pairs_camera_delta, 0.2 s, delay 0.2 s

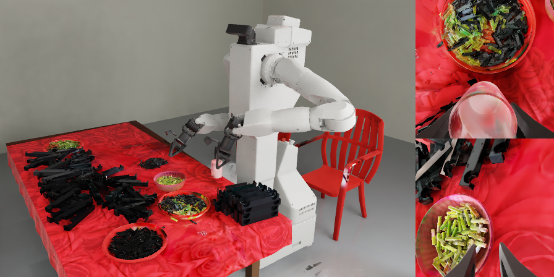R -203 90 2059, -59 79 -19, -28 2 96, 23. L 43 119 1710, -42 87 28, -8 -34 94, 51. Camera 926, 0 -94 -34

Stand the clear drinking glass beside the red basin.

R: position x=+0 y=+0 z=+0 grip=+2 | L: position x=-2 y=+5 z=+52 rotation rx=-0.1 ry=+4.9 rz=+1.5 grip=-40
